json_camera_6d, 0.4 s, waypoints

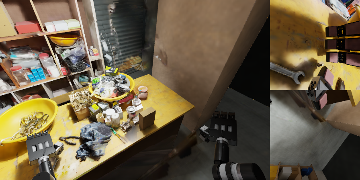R 460 262 744, -20 1 98, 97 -9 21, 117, tips -37 85 167, 69 210 227, 67 239 202, 64 257 170. L -534 365 793, 14 -4 99, 99 7 -13, 26, tips -20 -100 154, -32 -123 142, -40 -143 119, -39 -162 93. Base. Camera 816, 0 -78 -62
{"right": {"position": [0.460, 0.262, 0.744], "rotation": [-0.089, -0.996, -0.005, 0.975, -0.088, 0.205], "gripper": 0.117, "thumb": [-0.037, 0.085, 0.167], "index": [0.069, 0.210, 0.227], "middle": [0.067, 0.239, 0.202], "ring": [0.064, 0.257, 0.170]}, "left": {"position": [-0.534, 0.365, 0.793], "rotation": [0.061, -0.997, -0.053, 0.989, 0.067, -0.134], "gripper": 0.026, "thumb": [-0.020, -0.100, 0.154], "index": [-0.032, -0.123, 0.142], "middle": [-0.040, -0.143, 0.119], "ring": [-0.039, -0.162, 0.093]}, "base": [0.000, 0.000, 0.000]}

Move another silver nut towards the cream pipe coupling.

{"right": {"position": [0.460, 0.262, 0.745], "rotation": [-0.088, -0.996, -0.005, 0.975, -0.087, 0.204], "gripper": 0.117, "thumb": [-0.037, 0.085, 0.167], "index": [0.068, 0.210, 0.227], "middle": [0.066, 0.238, 0.202], "ring": [0.064, 0.257, 0.170]}, "left": {"position": [-0.533, 0.386, 0.810], "rotation": [0.062, -0.997, -0.054, 0.989, 0.069, -0.134], "gripper": 0.025, "thumb": [-0.020, -0.100, 0.154], "index": [-0.030, -0.123, 0.142], "middle": [-0.039, -0.144, 0.119], "ring": [-0.040, -0.161, 0.093]}, "base": [0.000, 0.000, 0.000]}
